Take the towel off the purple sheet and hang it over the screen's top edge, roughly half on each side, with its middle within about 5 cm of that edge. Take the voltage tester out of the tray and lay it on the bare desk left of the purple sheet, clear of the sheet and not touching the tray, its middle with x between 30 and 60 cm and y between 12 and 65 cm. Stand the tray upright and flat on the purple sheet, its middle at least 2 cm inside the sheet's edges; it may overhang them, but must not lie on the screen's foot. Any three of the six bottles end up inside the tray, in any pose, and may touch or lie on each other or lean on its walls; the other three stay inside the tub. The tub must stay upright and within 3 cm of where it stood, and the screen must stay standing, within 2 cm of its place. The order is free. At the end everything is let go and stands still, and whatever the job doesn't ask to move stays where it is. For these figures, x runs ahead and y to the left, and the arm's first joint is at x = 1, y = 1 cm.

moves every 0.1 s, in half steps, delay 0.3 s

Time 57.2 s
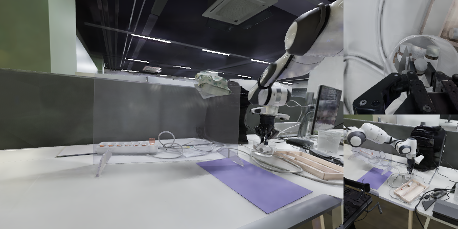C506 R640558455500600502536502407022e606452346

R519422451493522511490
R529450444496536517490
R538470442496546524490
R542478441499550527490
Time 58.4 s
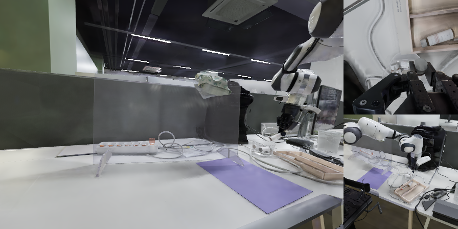C506 R659542448485598511490509401022e616442338

R536474459506552526490
R536474459505552527490
R535474460505554527490
R533474462506554526490
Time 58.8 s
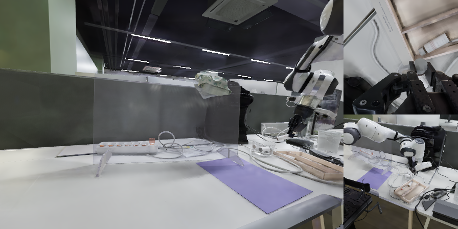C506 R668543444479596519464511407022e621442335

R529478466505552525490
R526480465505552525490
R520486468505552525490
R517490470506552526490
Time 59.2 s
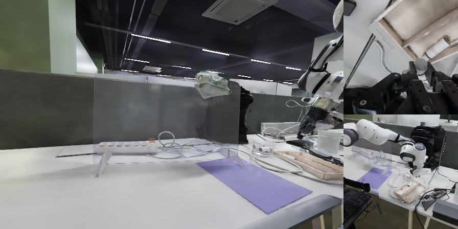C506 R678543440475593529441509420022e626441332

R514500470505550522490
R512506471504546520490
R508528475502544514490
R503546479501542510490
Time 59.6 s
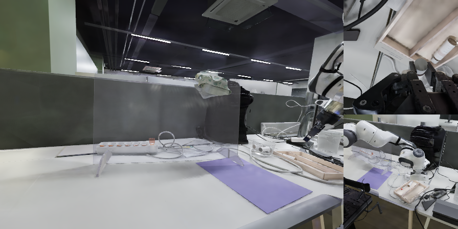C506 R684546437475589538422505438022e629441329

R497542484501532507490
R491546489501528507490
R489540493501524507490
R489534496499524506490
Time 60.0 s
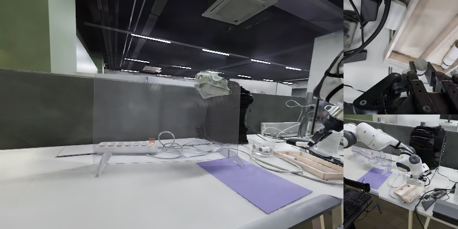C506 R689554434481587545410502457022e630442328

R487518497501518504490
R486512499501512504490
R487506500501508504490
R489504499501506504490
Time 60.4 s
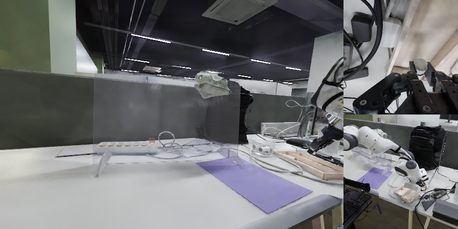C506 R689561434484587547406501465022e631445329

R490500498501504504490
R490498501
R491498502
R493500504
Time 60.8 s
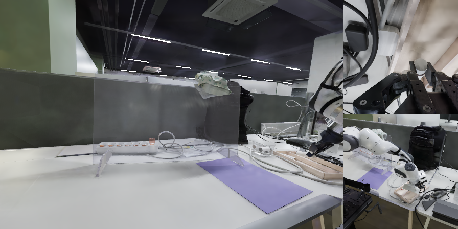C506 R689565433485587547405501468022e631447330

R494502505
R494502505
R494502505
R494500505
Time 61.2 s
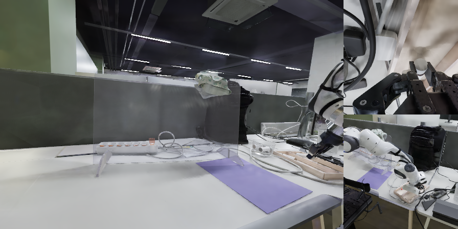C506 R688567433485587547405501469022e631448330

R494500505
R494500505
R493500504503502503514
R494500502501500502512
R496498501501500502512
R500494500500500500505
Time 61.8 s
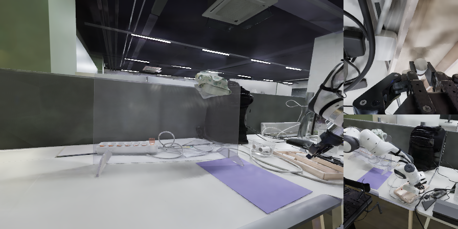C506 R688567433485587547405500470022e631448330

R504488502
R504488502
R503490500
R500492497
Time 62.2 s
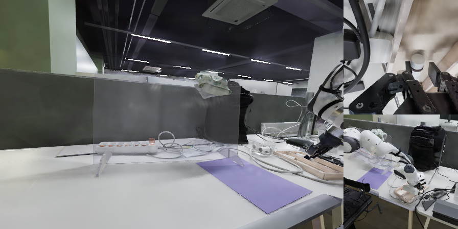C506 R687569434485587547405499470034e631449330

R499494496
R499496496
R499496496
R498496494
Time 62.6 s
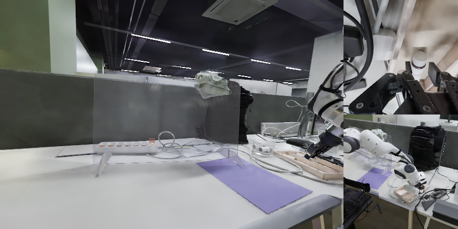C506 R688568434485586548405500470034e631449330

R498498494
R498500494
R496500493
R495500494
R495500494
R495500497
R495500497
hold
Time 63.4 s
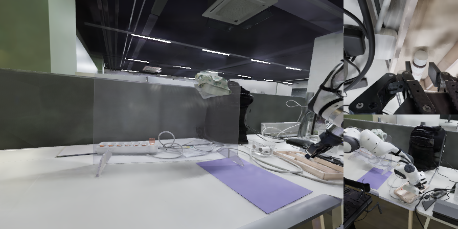C506 R688567434485586548405500470034e631448330

hold
hold
hold
hold
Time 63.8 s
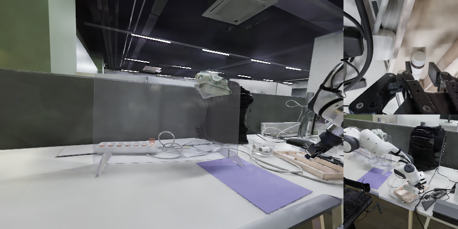C506 R687567434485587548405500470034e631448330

R501476502
R501450502
R500422500493490498500
R496406498486482496500
R487410497478472492500
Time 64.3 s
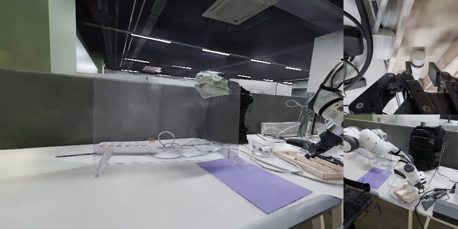C506 R687566434485587548405500470034e631447330

R480422498473468489500
R474448503477462485500
R474468509483458483500
R470488514486454483500
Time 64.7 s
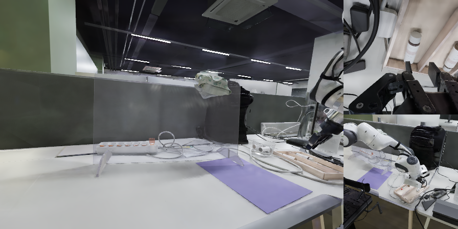C506 R686553434482589542408500460034e628440329

R467500517489450483500
R464504520490448482500
R461506522492446481500
R460506523492446481500
